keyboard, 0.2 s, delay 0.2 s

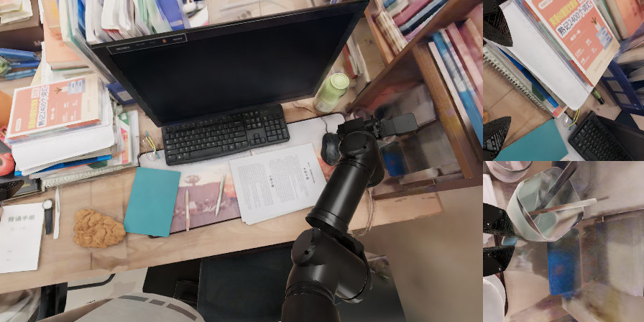R 440 749 237, 56 83 5, 10 0 -99, 12. L -558 546 118, 31 83 46, 84 -2 -54, 92. Camera 780, 1 97 25, 100 -1 0

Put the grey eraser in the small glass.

R> a14 r23 w19 i1 q12 l2 x12
